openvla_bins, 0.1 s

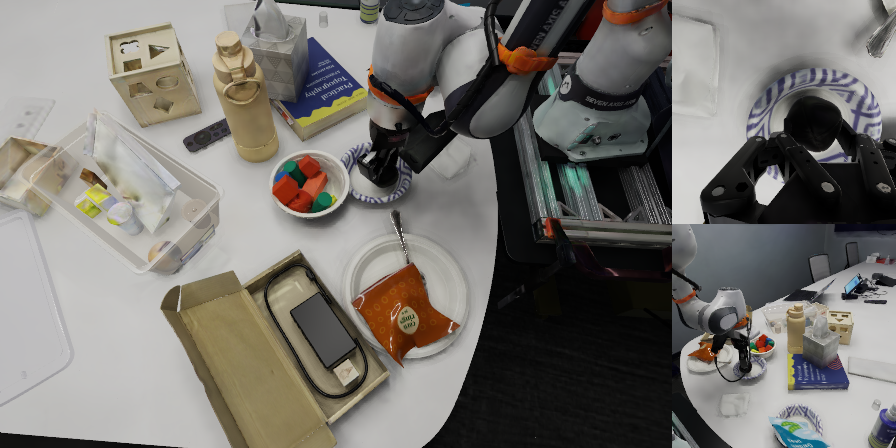R 94 -107 749, 1 45 89, -69 65 -32, 51. Camera 666, 0 -46 -89

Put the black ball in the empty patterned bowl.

128 128 129 128 128 128 33
